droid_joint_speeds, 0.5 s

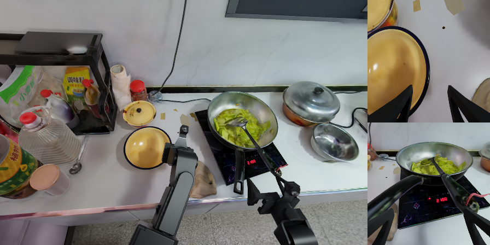R joints 1 6 -1 -113 -6 -1 42, 448 -227 189, 94 1 -34, 1 -100 0, 99. L joints 37 7 -26 61 -7 15 -71, 598 57 111, 55 14 -82, -14 -96 -25, 49. Camera 312 88 736, 56 -11 -82, -8 -99 8

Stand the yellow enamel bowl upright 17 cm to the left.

[0.00, 0.00, 0.00, 0.00, 0.00, 0.00, 0.00, 0.01, 0.01, 0.00, 0.00, -0.01, 0.01, 0.00, 0.00, 0.50]
